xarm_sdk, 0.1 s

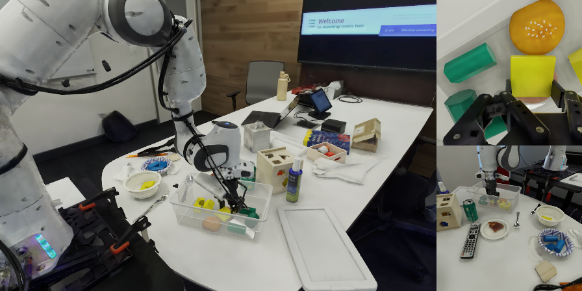R 520 -123 24, 0 0 -100, 7 100 0, 55. Camera 13 -581 631, 64 63 -44, 69 -72 -2
arm.set_servo_cartesian([520.3, -122.8, 24.0, 179.9, -0.1, 176.0])
arm.set_gripper_position(535)

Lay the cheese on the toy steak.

arm.set_servo_cartesian([520.3, -122.8, 24.0, 180.0, -0.1, 175.9])
arm.set_gripper_position(144)
